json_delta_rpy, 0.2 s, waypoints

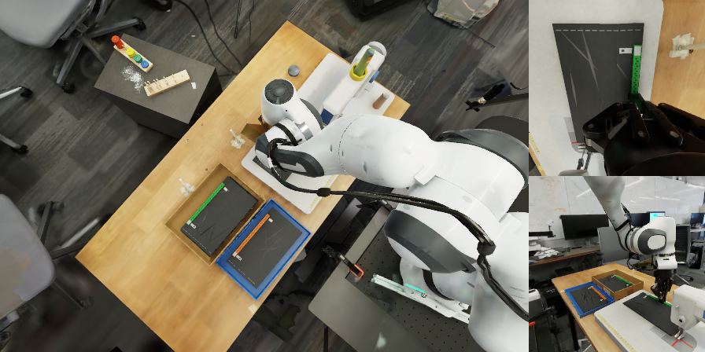R 639 -49 60, 2 -3 -100, 100 4 2, 12. Camera 454 226 1007, 12 -14 -98, -76 -65 0

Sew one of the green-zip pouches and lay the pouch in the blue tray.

{"arm": {"position": {"x": 4.0, "y": -16.0, "z": -3.0}, "rotation": {"roll": 2.2, "pitch": 1.2, "yaw": 0.8}, "grip": 0.00}}
